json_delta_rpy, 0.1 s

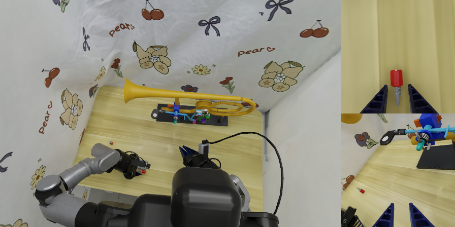R 344 10 202, 70 62 -35, 44 -76 -49, 20. L 253 210 21, -6 -50 -87, -99 11 1, 28. Camera 20 56 1292, 41 2 -91, 7 -100 1

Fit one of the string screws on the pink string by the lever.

{"left": {"position": {"x": -0.1, "y": -0.6, "z": -1.7}, "grip": 0.28}}
